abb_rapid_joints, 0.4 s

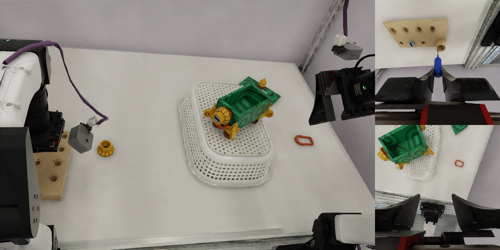R joints -5 61 80 -74 -9 -12, 219 -300 267, 56 10 -82, 18 -98 0, 91. L joints 2 75 65 -78 -3 98, 216 356 144, 3 4 -100, -99 10 -3, 21. Camera -249 190 731, 66 -24 -71, -15 -97 19
T_ROB_R: MoveAbsJ [-4.9,61.3,79.8,-73.8,-9.0,-12.0], vmax, fine, tool0;
T_ROB_R: g_MoveTo 90.5;
T_ROB_L: MoveAbsJ [1.9,74.8,65.0,-77.9,-2.8,97.8], vmax, fine, tool0;
T_ROB_L: g_MoveTo 20.8;

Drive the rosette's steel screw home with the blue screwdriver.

T_ROB_R: g_MoveTo 90.6;
T_ROB_L: MoveAbsJ [1.5,75.0,58.3,-72.2,-1.9,96.7], vmax, fine, tool0;
T_ROB_L: g_MoveTo 0.0;
